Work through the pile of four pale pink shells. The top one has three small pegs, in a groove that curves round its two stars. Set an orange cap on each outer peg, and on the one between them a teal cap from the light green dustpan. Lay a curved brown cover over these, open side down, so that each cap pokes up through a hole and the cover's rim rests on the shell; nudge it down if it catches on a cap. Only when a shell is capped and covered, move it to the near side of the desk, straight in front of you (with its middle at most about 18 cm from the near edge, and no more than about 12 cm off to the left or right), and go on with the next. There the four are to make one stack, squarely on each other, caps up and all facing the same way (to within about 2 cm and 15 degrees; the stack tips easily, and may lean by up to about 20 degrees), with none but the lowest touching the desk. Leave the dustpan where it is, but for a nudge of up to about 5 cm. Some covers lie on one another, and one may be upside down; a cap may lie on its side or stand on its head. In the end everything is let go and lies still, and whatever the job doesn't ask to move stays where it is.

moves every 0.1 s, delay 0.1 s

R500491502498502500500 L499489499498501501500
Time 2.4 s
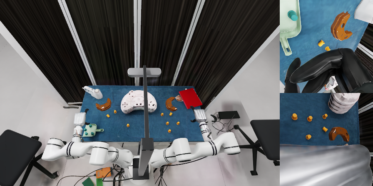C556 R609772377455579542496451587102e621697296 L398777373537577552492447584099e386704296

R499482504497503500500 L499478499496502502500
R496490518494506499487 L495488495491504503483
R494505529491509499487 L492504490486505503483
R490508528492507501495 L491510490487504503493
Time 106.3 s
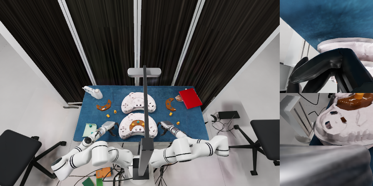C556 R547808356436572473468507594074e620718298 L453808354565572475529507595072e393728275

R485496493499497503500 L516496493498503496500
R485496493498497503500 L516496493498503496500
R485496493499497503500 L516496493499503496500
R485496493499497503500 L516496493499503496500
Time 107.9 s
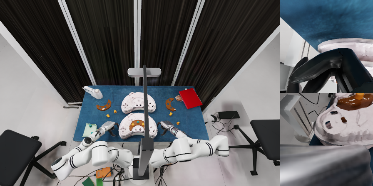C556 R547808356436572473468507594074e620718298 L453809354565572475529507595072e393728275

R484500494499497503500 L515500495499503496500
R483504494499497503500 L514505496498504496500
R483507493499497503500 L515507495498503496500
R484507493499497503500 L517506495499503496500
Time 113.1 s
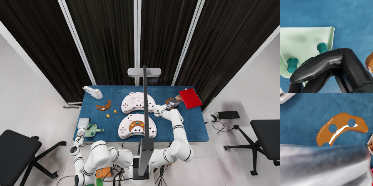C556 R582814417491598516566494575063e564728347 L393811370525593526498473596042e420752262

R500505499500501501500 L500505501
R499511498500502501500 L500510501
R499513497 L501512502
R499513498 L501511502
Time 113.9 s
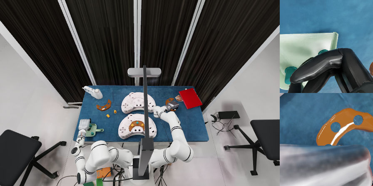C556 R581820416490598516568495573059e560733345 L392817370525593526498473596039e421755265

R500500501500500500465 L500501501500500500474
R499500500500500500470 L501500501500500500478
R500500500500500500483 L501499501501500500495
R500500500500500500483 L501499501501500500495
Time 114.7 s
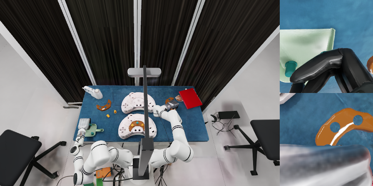C556 R579814414489598516569496573039e565728347 L394812371526593525499474597017e417751264

R484486473497502506490 L530488517500507501490
R484490473498501506490 L529491517500506501490
R483496472498501506490 L530494517500506501490
R482500470497501506490 L531495518501507501490
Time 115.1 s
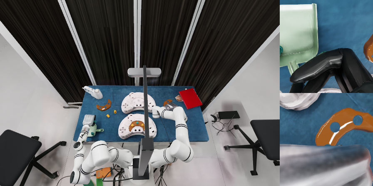C556 R572811404481597513570504572039e571722349 L404808377528593523507474596017e413749264

R488499480498501504490 L522496512501505500490
R491499478499502502490 L522496512500504500490
R490499472500504502490 L526496515500505500490
R487500466499504501490 L533494519501507500490
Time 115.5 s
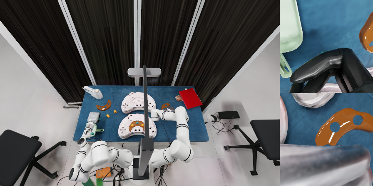C556 R566810392475596512572510569039e572722348 L416807383530593521515474595017e411749269

R490501476 L521497512500504501490
R494500475500503497490 L522497512500504501490
R495499469501506495490 L526496516500505500490
R494501462500507494490 L534494519501507500490
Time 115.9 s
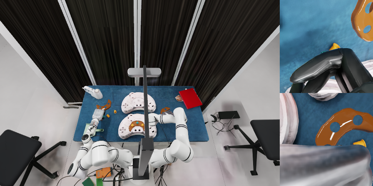C556 R563810381479597514576507564039e569725348 L426805389531593519520474594017e408749275

R496501476500505496490 L521496512500505501490
R497501480500504496490e481503501 L522496512500505500490
R499500478501506494490e477502501 L526496515500505500490
R499500473500505492490 L534495518500506500490
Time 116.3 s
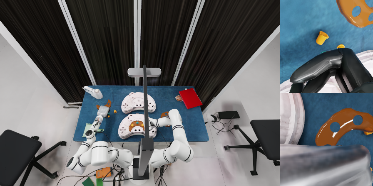C556 R561811371486598516582502557039e562729347 L436804395532593517527474593017e405748282

R500500484500503495490 L520497511500504500490
R500503490500502498490 L521496512501504500490
R501504492501503498490e485496501 L526496515500505501490
R500506489500503497490e480495501 L535495518500507500490
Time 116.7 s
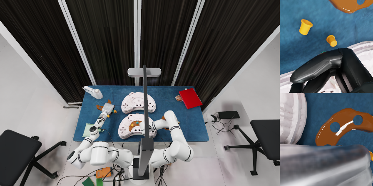C556 R561812365492598517585498553039e556731346 L446802401533593515533474591017e404747291

R500503495 L520497511500504500490
R500504498 L519498511500504500490
R500505498501501499490 L525497515500505501490
R500506497e486495500 L533495519501507500490
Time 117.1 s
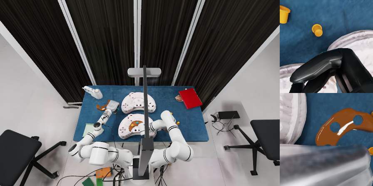C556 R561813363494598517585496552039e552730346 L454801405533593513538474589017e404746300

R500504499e486490503 L520497511500504500490
R501502501 L520497511500503500490e503494522
R501504501501501499490 L526496515500505501490
R500506499 L533495518501507502490
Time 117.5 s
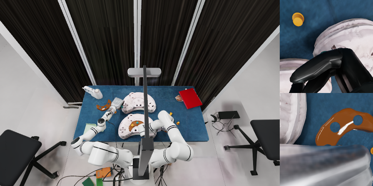C556 R561815362495598518585495552039e548729346 L464799411535593511543474586017e405745310

R500504499 L519497512500504500490
R500504500e492495501 L520498511500504500490
R501505501e490495500 L526497516500505500490
R500506502 L535494518500507500490
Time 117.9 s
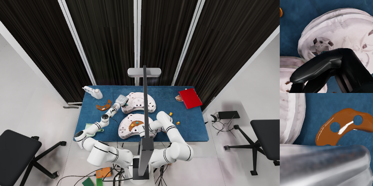C556 R561817361495598517586495551039e546729346 L473798417534594509549474583017e409742319

R501503501 L521497511500504500490
R500504500500501500490 L520497511501504500490
R500504501 L526497515500505500490
R500506500 L535494518500506500490
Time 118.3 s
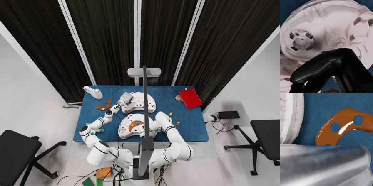C556 R561819362496598518586495551039e545729345 L482797422535594507555474580017e414741328

R501504500 L522496511500504500490
R501502500 L521497511500504500490
Re495496501 L526497515500505500490
Re494496501 L534495517500506499490
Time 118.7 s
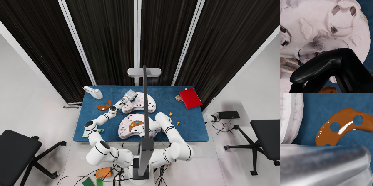C556 R561820361496598517586495550039e544730345 L494795429535594504561474575016e424740336

R500500502500500500524 L524506512500505500490
R500499502501501500524 L514516507500504500490
R501499501501501500514 L507514502
R501500500500500500505 L505505499
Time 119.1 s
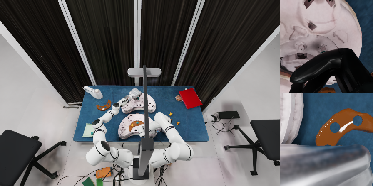C556 R561820362496598518586495550049e543729345 L500798432535594503565474572016e433741339

R501491500500498501500 L502500500
R501481500501497502500
R513478508504493504496
R523481514506489507500
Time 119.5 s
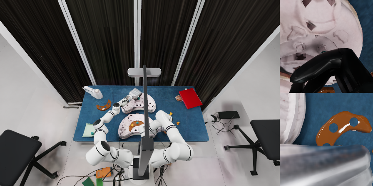C556 R562814363491597521584496554050e549724348 L501798433535594502564474572016e434742339

R531488516505487508494
R533494517505487508494
R522497510503492504500
R523497508503491504500
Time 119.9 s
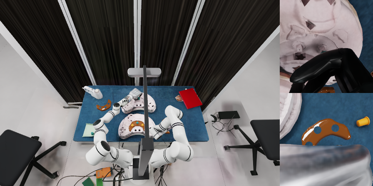C556 R574811369478594525574499567047e563715351 L501798432535594502565474572016e434742339

R526497513506488508500
R536496512506487508495
R531497509505488507495
R522498504503492504500
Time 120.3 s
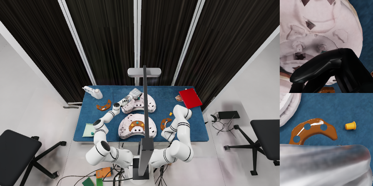C556 R582809375464589529563500578042e574712350 L501798432535594502565474572016e435742339

R518498503502493503500
R516498504502493504500
R517498503502494503500
R514499504503495503500
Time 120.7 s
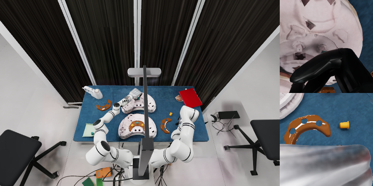C556 R590808377454585528553501585041e584709347 L501798432535594502565474572016e435742339

R510499502502497502500
R507502501
R503506501501499501500
R503508501501498502500e508507495
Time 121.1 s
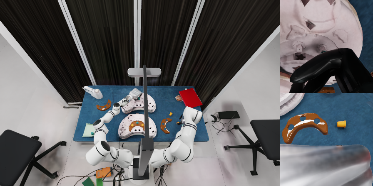C556 R592808378452583528551500586041e588709345 L501798432535594502565474572016e435742339

R503508499
R504507500500498501500
R502504500
R501503499
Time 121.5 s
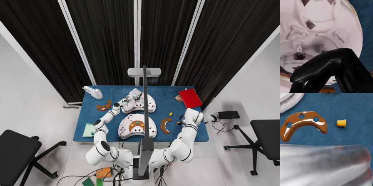C556 R594811378450582528548500588041e590711344 L501798432535594502565474572016e435742339

hold
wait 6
R499506500 L499504500
R499511499 L498507500
R499513498 L499508500
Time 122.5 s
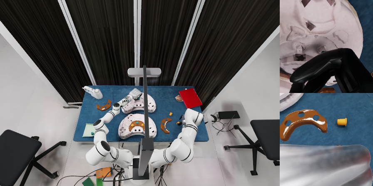C556 R593814378449582527548500588041e590713343 L501800433535594503565474571016e435743338

R500513499 L500506500
R500511500 L500504499500500500504
R500509500 L500502500
R500505500500501500491 L500501500500500500519
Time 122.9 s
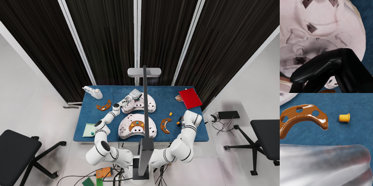C556 R593818378449582527548500588041e590717343 L501802432535594503565474571016e437744338

R500503500500501500491 L500500500500499499519
R500501500501500500475 L500499500500500500509
R500500500500500500478 L499500500500500500505
L497488499
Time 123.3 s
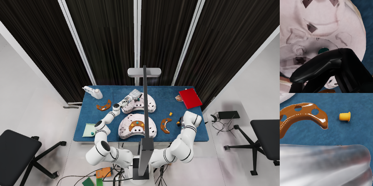C556 R593819378449582528548500588016e590718342 L501801433535594503565474571023e435743338

L496477498499499500500
R499492501500499500500 L482482494500500502505
R498485501500498500490 L469492488500500503505
R498481503 L462498485498499502505
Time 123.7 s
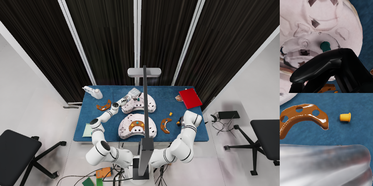C556 R593817378449582527548501588016e590717343 L497795430535594502564474572024e428739338

R499488502 L477498491
R489490508501496500490 L478501490499499501505
R478489513501493500490 L474502485499499501505
R472487517501492500490 L465504484498499502500
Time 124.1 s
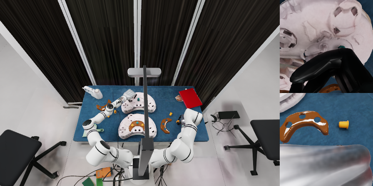C556 R589811381448582525543500590016e588711345 L484795425533594500564477573026e417736334

R480491512500495500490 L476502489
R480493513500495500490 L477504489499499500505
R475494515500494500490 L473507485498499500505
R468493519500492500490 L465508485498499501505
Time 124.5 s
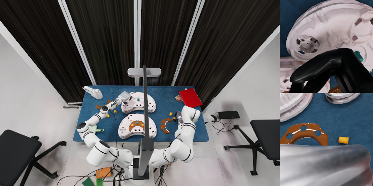C556 R579808386446582520535499594016e584707347 L473797420532595498563480575027e410735328

R479495513500495500490e494492503 L476504490
R479494515500495500490e496492502 L477507490499499501505
R475494517500494501490 L474510487499499501505
R469492521501493501490 L467512485
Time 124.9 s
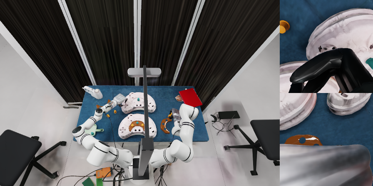C556 R569806392444582515527500596016e580704349 L463800415530595498563482575029e405736322

R479495514501495500490 L477508489498499500500
R478495514501495500490 L478509489498499500505
R473495516500493500490 L474511487498500501505
R467493520500492501490 L467515485
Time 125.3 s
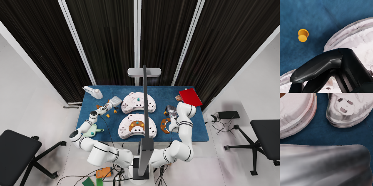C556 R561805398444582512520499598016e576701350 L454804411530595496563483576029e403737317

R478495513500495500490 L478509490
R479494514501495500490 L488510495499498500500
R474494516500494500490 L494512497
R467493519500492500490 L493515496
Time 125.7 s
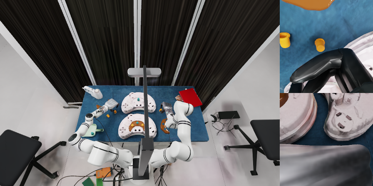C556 R551802404443582507511499599016e571699351 L446808408528596495563485577030e402739313

R478496513500495500490 L495510497
R479496513500495500490 L499504498
R474496515500493500490
R467493519501492501490
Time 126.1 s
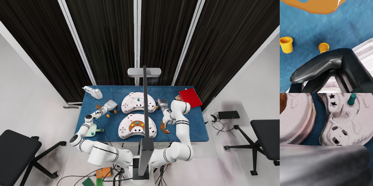C556 R541800410442582502503499600016e566697352 L445811407529596495562485577030e403741312

R478496512500495500490
R478496512500494500490
R473495515500493500490
R467493519500492500490
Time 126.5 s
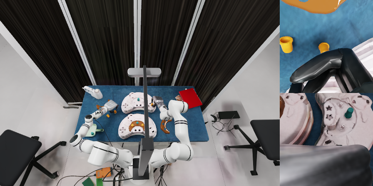C556 R531798416442581498494499600016e562696352 L445811406529596495562485577030e403742312

R477496512500495500490
R480496511500495500490
R479497511500494500490e497504500
R477495513501494500490
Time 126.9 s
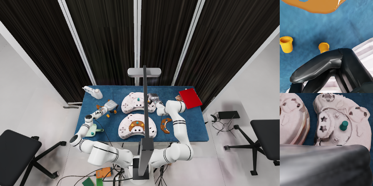C556 R520796423443582492485498599016e558696353 L445811406529596495562485577030e403742312

R482497509500496500490
R485498507499497500490
R489498505
R493503503500498500490
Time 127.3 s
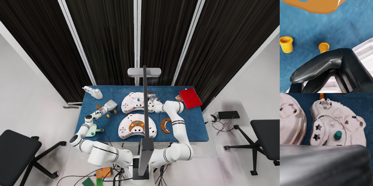C556 R515795426443582490481499598016e557698353 L445811406529596495562485577030e403742312

R495506502
R496508501500498500490
R496507501
R496507502
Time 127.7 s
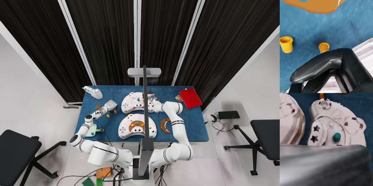C556 R513797427443582489478498598016e556701353 L445811406529596495562485577030e403742312

R496507502500499500490
R497505501
R499502499
hold
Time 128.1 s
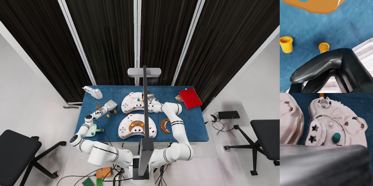C556 R512799427444582488477498597016e556703353 L445811406529596495562485577030e403742312

hold
hold
hold
R500503501 L500506500
R500506502 L501511500
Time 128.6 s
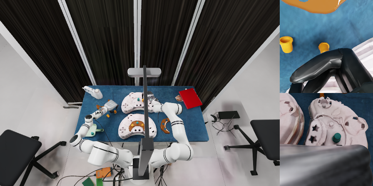C556 R512799428443582489477498597016e556704353 L444812407528596495562485577030e404742312

R500508500 L502513499
R500508499 L502512500
R500505499499499500504 L501510500
R500503500 L501509500
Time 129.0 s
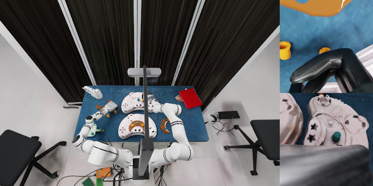C556 R512801428443582488477498597016e556706353 L445817406528596495562486577030e407745313

R500501500500500500520 L501505500499500499495
R500501500500500500520 L501502500499500499495
R500501499500500500509 L501500501500500500476
R500502499 L501499500500500500477
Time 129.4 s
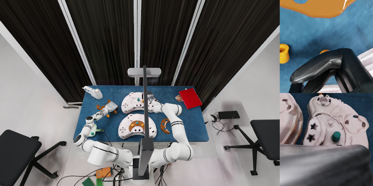C556 R512801428443581488477498597023e557706353 L445819406529596495562486577024e408746313

R502490497499498500500 L501499500500500500494
R504479495499495499500 L500500499499500500494
R514481488498492498509 L499493500500500500494
R523493479495489496509 L500485501
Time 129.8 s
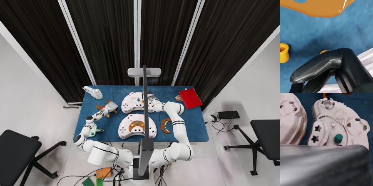C556 R513796425445582483470500595027e563701352 L445817406529596495562486577018e407745313

R526500475494489496505 L500483500
R525499477495489496508 L505476502500502501490
R525500476495489496509 L510469504
R526501476495490496506 L512466506501503501490
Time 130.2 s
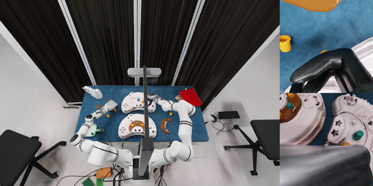C556 R523797414455583467454511588034e580702348 L447808407529595494562486577018e403739314

R526500477495490497509 L519475508501503501490
R525499477495490497508e542540471 L526481511501503501490
R522499475493491499505 L532483512500504501490
R512499485495495500500 L519489508
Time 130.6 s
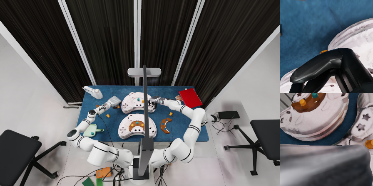C556 R534797404468583455441520578039e597713339 L456799411528596493566486574018e401732319

R513502485497496501511 L519492508
R521506480499491500511 L524494510500501500490
R526508473498490500506 L533491513501503500490
R516504482498494501500 L523495509
